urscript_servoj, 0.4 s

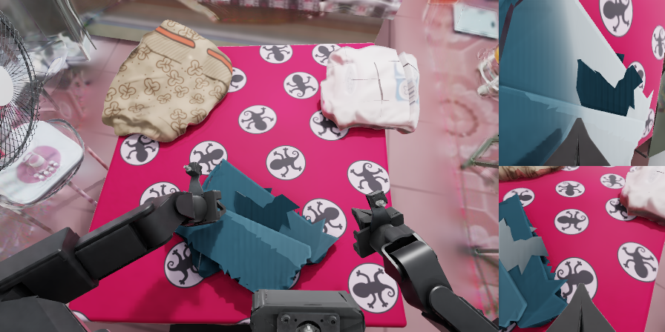R joints 1 44 32 -137 -27 -26 56, 324 -175 172, 73 31 -61, 42 -90 5, 0. L joints 32 -46 -57 120 100 51 -36, 351 124 97, 28 -53 -80, 0 -83 56, 0. Camera 85 44 849, 46 2 -89, 3 -100 -1
servoj([0.0150, 0.7705, 0.5554, -2.3830, -0.4638, -0.4527, 0.9718]) # right
rq_move(255) # right
servoj([0.5501, -0.7947, -0.9903, 2.0986, 1.7397, 0.8859, -0.6202]) # left
rq_move(255) # left

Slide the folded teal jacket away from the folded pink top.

servoj([-0.0718, 0.7314, 0.4926, -2.2770, -0.5074, -0.4575, 0.9704]) # right
servoj([0.5116, -0.7810, -0.9830, 2.1075, 1.7395, 0.8790, -0.6099]) # left
